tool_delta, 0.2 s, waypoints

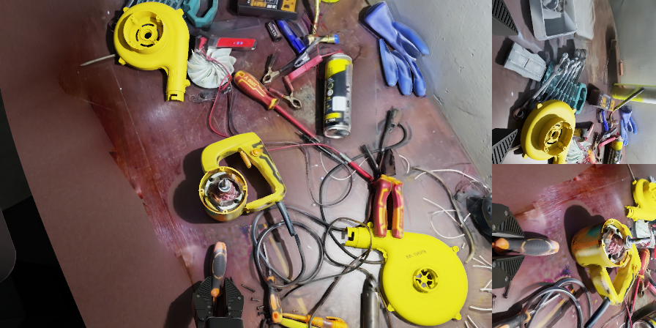R -49 750 21, -9 70 71, 98 17 -4, 24. L -373 652 629, 80 59 10, 15 -3 -99, 108. Camera 778, 0 95 31, 100 0 0

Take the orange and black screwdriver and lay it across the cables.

R507498494502500497476 L504507502498500502492
